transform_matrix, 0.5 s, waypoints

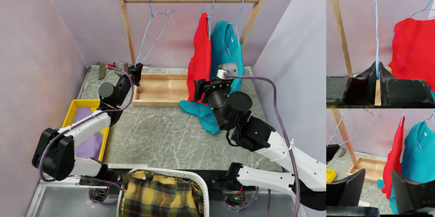R 245 -133 425, 97 23 7, 23 -97 0, 60. L 394 122 356, 84 -40 37, -44 -90 4, 4. Camera -185 -11 884, 56 4 -83, 3 -100 -2
right matrix: -0.064 0.228 0.971 0.245 -0.015 -0.974 0.228 -0.133 0.998 0.000 0.066 0.425; gripper: 0.060
left matrix: -0.317 -0.443 0.839 0.394 0.194 -0.896 -0.400 0.122 0.929 0.036 0.370 0.356; gripper: 0.004

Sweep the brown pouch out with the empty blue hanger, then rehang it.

right matrix: -0.065 0.229 0.971 0.245 -0.015 -0.973 0.229 -0.133 0.998 0.001 0.067 0.426; gripper: 0.062
left matrix: -0.304 -0.443 0.844 0.394 0.184 -0.896 -0.404 0.122 0.935 0.033 0.354 0.348; gripper: 0.000
